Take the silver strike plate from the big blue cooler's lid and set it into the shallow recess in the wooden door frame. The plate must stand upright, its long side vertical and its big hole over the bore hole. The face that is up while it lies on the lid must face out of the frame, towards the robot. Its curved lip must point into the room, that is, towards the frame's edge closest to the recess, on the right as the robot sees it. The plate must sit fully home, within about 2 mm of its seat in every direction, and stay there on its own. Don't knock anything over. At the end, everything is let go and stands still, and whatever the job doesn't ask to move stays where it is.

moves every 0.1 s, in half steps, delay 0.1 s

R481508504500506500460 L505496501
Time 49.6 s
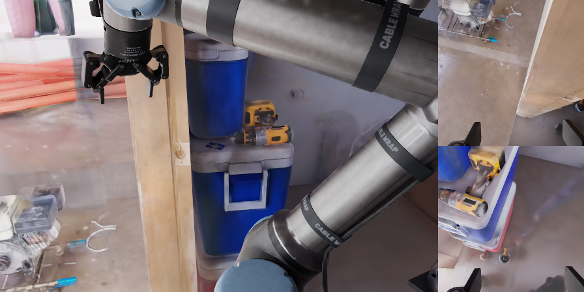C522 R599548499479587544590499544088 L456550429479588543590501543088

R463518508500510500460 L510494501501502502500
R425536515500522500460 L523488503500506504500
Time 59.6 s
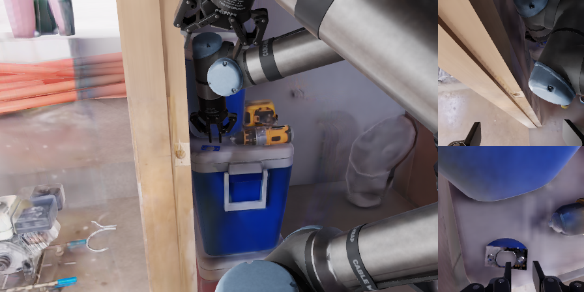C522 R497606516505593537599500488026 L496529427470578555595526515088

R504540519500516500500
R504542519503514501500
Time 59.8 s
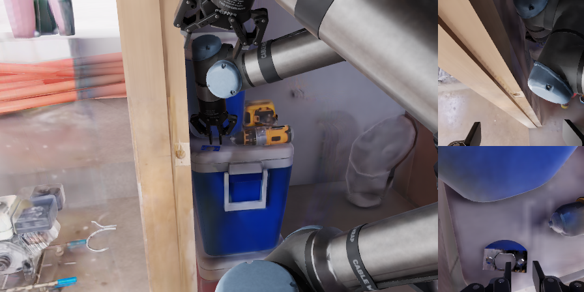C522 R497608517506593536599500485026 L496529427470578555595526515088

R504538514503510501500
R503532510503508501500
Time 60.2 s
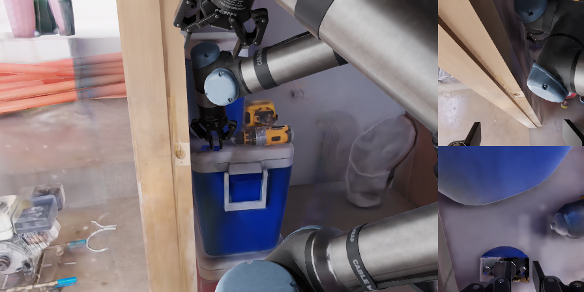C522 R497612519507593537598500480026 L496529427470578555595526515088

R501510502500502500474
R500506500500500500474
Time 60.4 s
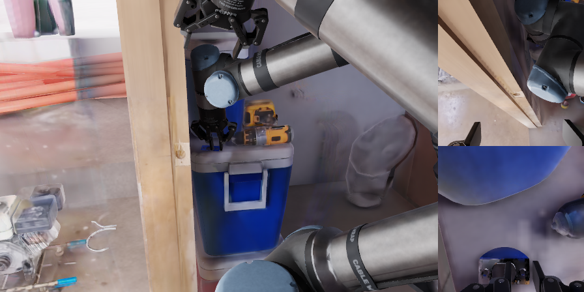C522 R497613519507593537598500480026 L496529427470578555595526515088

R502504499499500498474
R502504499
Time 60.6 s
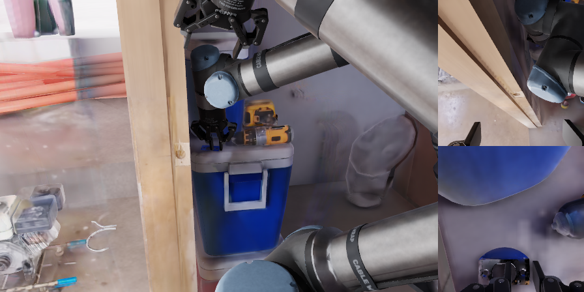C522 R497613519507593537598501479021 L496529427470578555595526515088

R503504498499500498484
R503504498499500498485
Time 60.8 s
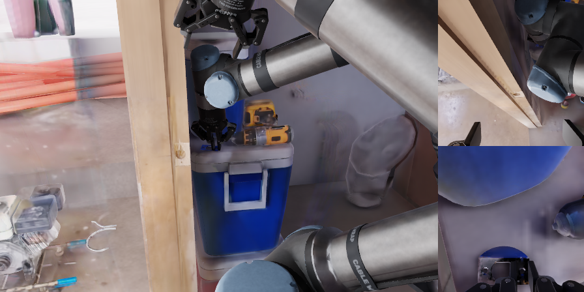C522 R497613519507593537598501479016 L496529427470578554595526515088

R502504496499500498485
R503504498
R502504496
R502504496
R508490490
R515478482500502500490
R527460449506512506490
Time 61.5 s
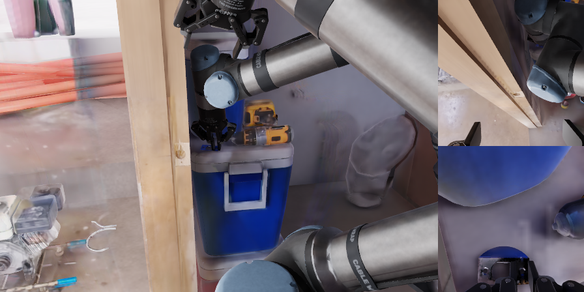C522 R497613519508593537598500479016 L496529427470578554595526515088

R537444417510522513490
R542440376522540524490
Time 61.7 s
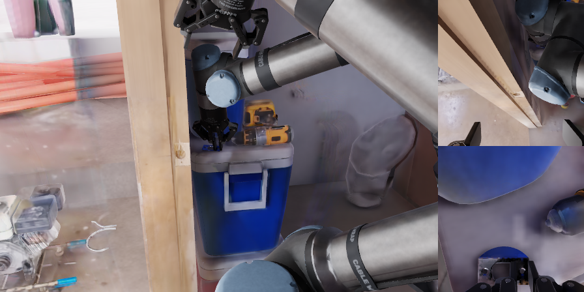C522 R499612517508592537597501477016 L496529427470578554595526515088

R546444344530552531490
R541454328538562540490
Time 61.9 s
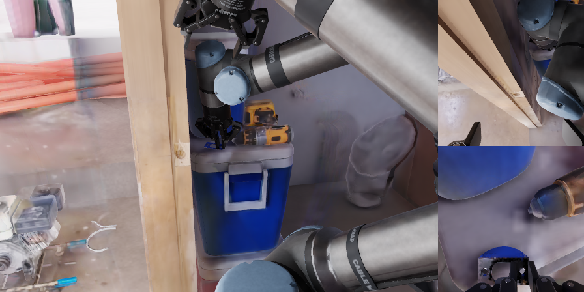C522 R501608510507591540595506470016 L496529427470578554595526515088

R534464323545566543490
R524470334548566546490
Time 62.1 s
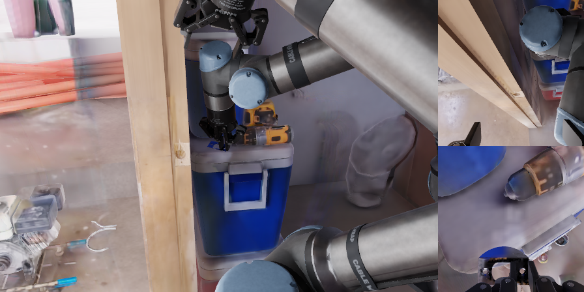C522 R504605500506588546590515459016 L496529427470578554595526515088

R515474346549566547490
R505476361552562548490
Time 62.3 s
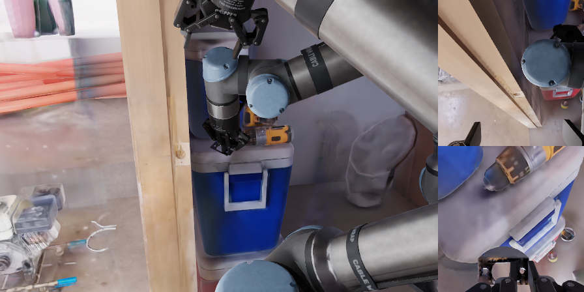C522 R505604490506584554581527449016 L496529427470578554595526515088

R498474373554560547490
R488474383554556547490
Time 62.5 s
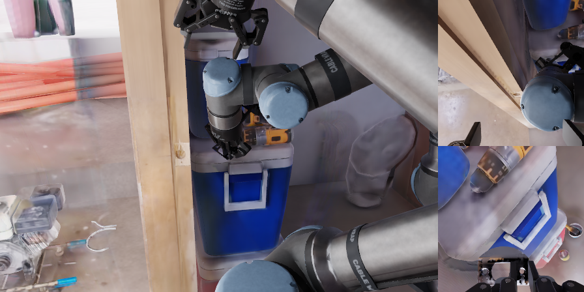C522 R506603481506578562570541442016 L496529427470578554595526515088

R483472391555552544490
R477472400556550543490
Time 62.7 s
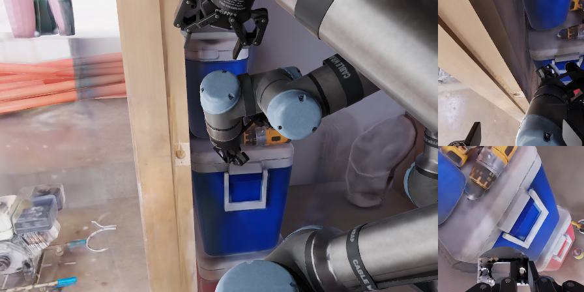C522 R506601474507571570558554439016 L496529427470578554595526515088

R470472404556546543490
R461472409558544542490
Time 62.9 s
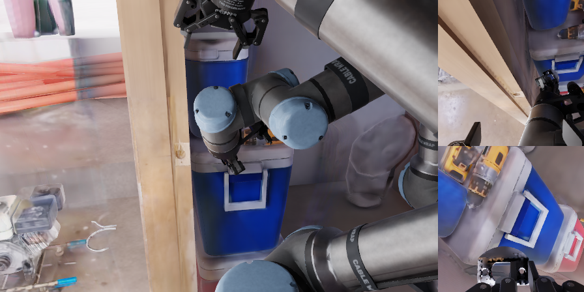C522 R505600468510563577547565440016 L496529427470578554595526515088

R454472411560542541490
R443472413562538542490
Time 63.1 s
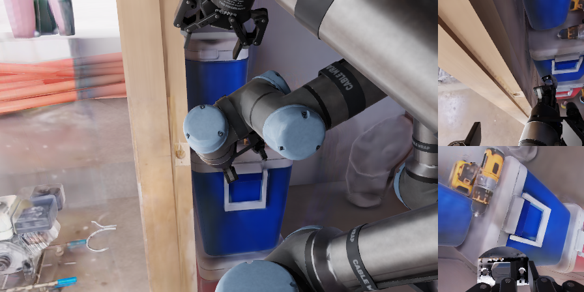C522 R503599462513555583535576445016 L496529427470578554595526515088

R432474415564534541490
R417476419568526539490
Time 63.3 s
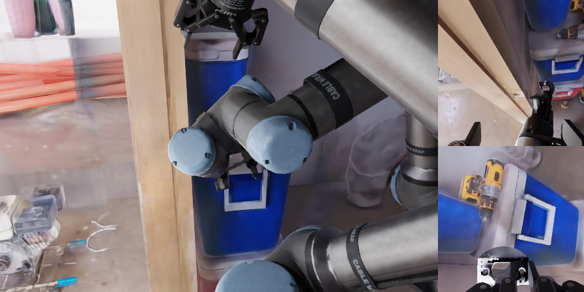C522 R499597457516545588523585452016 L496529427470578554595526515088

R404478422568520536490
R395482435564510529490
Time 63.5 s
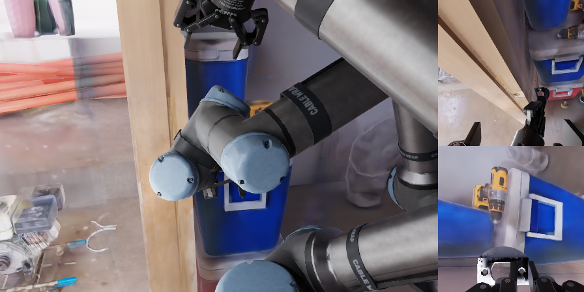C522 R495596452519534592513592464016 L496529427470578554595526515088

R390486445561502524490
R401492459549496515490
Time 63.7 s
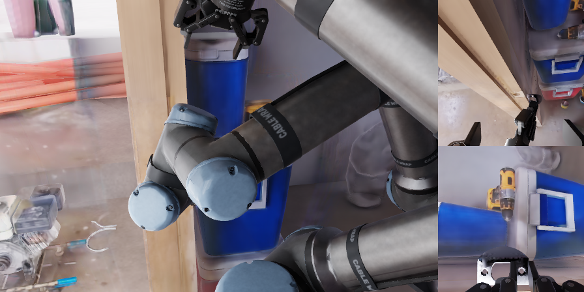C522 R489595448520522595506597477016 L496529427470578554595526515088

R413496471540492509490
R439498481526492505490
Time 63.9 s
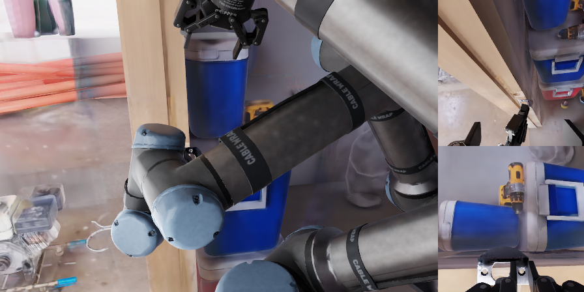C522 R483594446519511597502599488016 L496529427470578554595526515088

R461498489517494501490
R477496493510496501490
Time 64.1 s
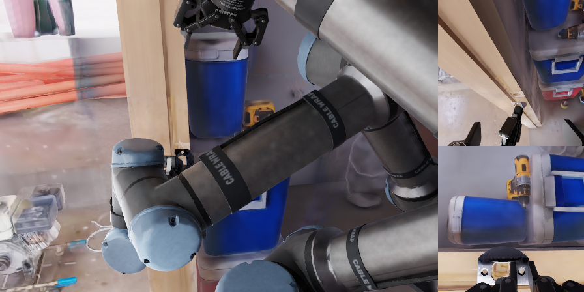C522 R478595445518505598501600495016 L496529427470578554595526515088

R488496496
R493496497
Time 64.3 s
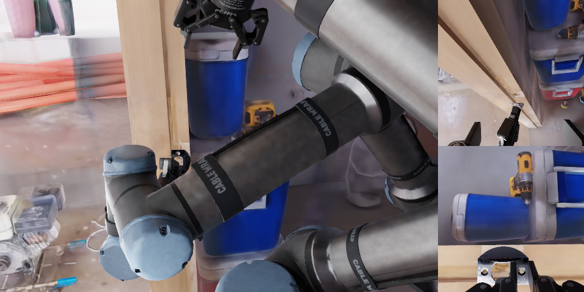C522 R477595444517503599501600497016 L496529427470578554595526515088

R498496497
R499496498
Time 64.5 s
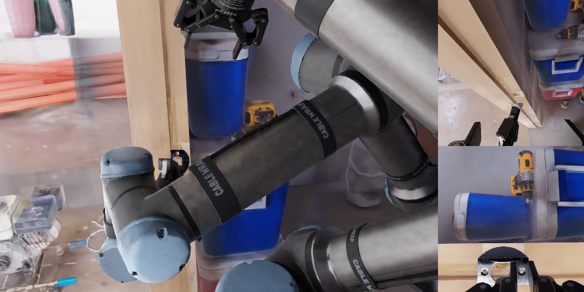C522 R476594444516502599501600498016 L496529427470578554595526515088

hold
hold
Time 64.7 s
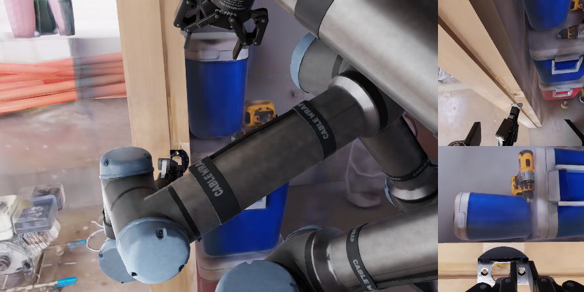C522 R476594444516502599501600498016 L496529427470578554595526515088

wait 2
R505500504
R508498509
R511498519
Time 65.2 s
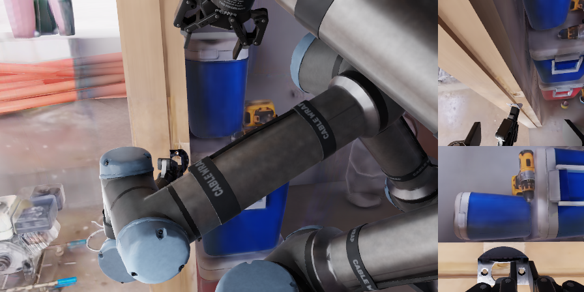C522 R476594444516502599501600498016 L496529427470578554595526515088

R514496527
R512498532
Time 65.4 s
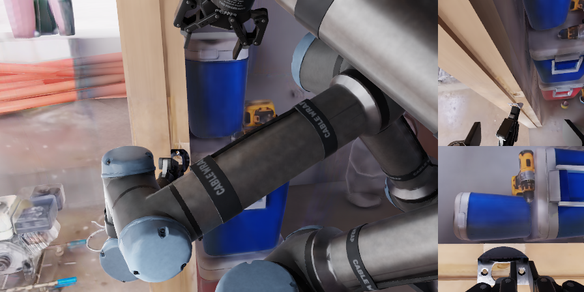C522 R477594445516502599501600498016 L496529427470578554595526515088

R509498534
R506498529
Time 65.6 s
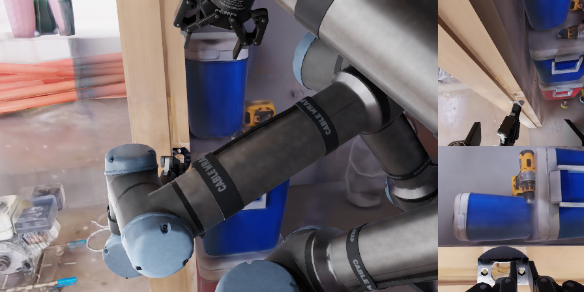C522 R477594446516502599501600498016 L496529427470578554595526515088

R502498527
R501498521
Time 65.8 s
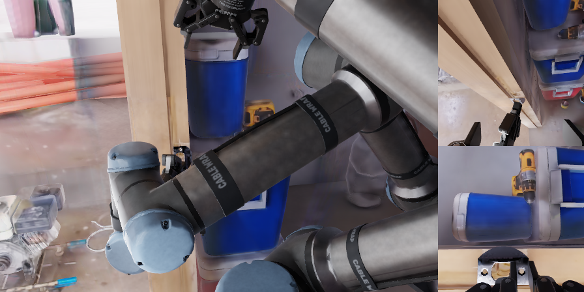C522 R478594448516502599501600498016 L496529427470578554595526515088

R500500516
R501500513
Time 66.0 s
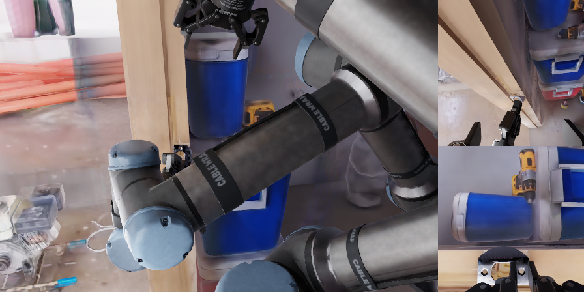C522 R478594449516502599501600498016 L496529427470578554595526515088

R500500512
R501500509
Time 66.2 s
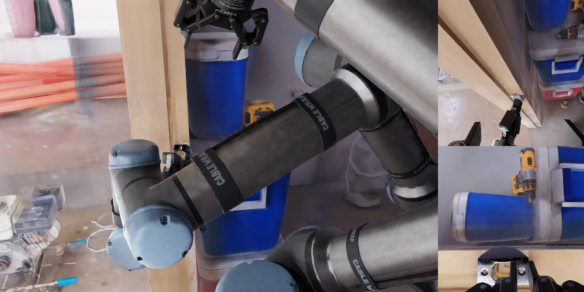C522 R478594450516502599501600498016 L496529427470578554595526515088

R501500509
R501500506
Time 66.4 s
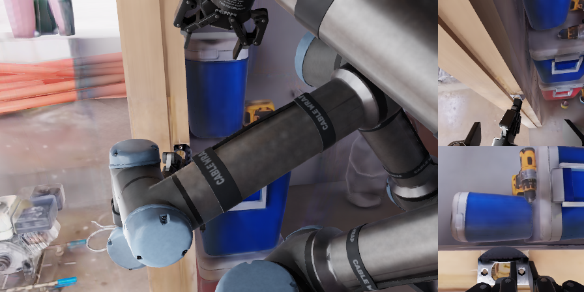C522 R478594451516502599501600498016 L496529427470578554595526515088

R501500506
R500500504
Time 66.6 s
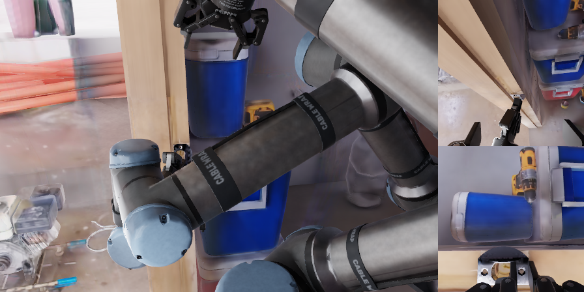C522 R478594451516502599501600498016 L496529427470578554595526515088

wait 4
R499500503
R500500504
R500500507
R500500507
R500500507
R498500508
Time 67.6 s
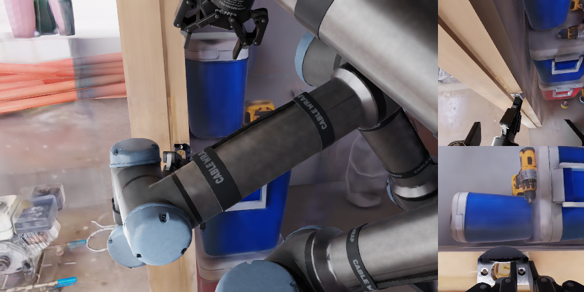C522 R478594452516502599501600498016 L496529427470578554595526515088

R499500505
hold
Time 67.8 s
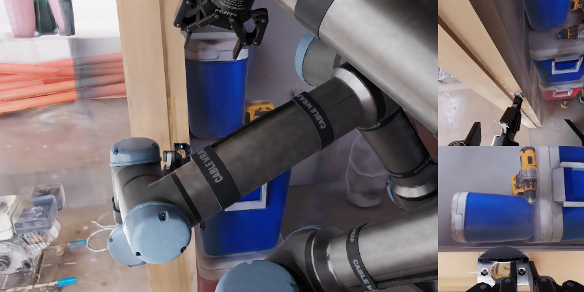C522 R478594452516502599501600498016 L496529427470578554595526515088

hold
hold
R500500500
R501500497
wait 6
R501500497500500500514
